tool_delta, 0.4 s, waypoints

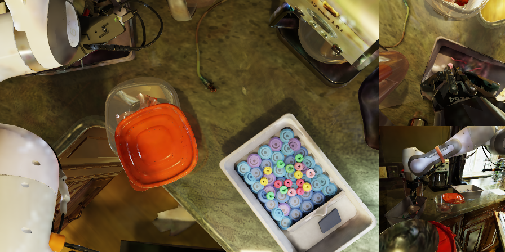R -341 925 257, 3 100 -1, -87 2 -49, 13. Camera 999, -15 99 5, 99 16 0

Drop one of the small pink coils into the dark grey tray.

R490502515498498501522
